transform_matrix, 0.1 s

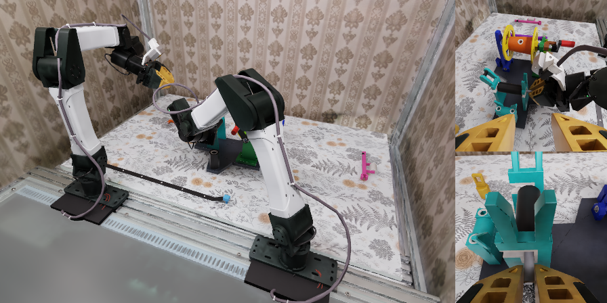R 337 71 95, 87 4 -50, 3 -100 -3, 7. L 313 202 272, 19 -88 -43, -98 -22 3, 30. Camera -405 -304 598, 76 31 -58, 38 -92 0
right matrix: 0.498 0.028 0.866 0.337 -0.013 -0.999 0.039 0.071 0.867 -0.031 -0.498 0.095; gripper: 0.007
left matrix: 0.118 -0.976 0.185 0.313 -0.417 -0.218 -0.882 0.202 0.901 0.026 -0.433 0.272; gripper: 0.030

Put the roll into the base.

right matrix: 0.504 0.028 0.863 0.336 -0.010 -0.999 0.038 0.072 0.864 -0.028 -0.503 0.092; gripper: 0.000
left matrix: 0.118 -0.976 0.185 0.313 -0.417 -0.218 -0.883 0.202 0.901 0.027 -0.432 0.273
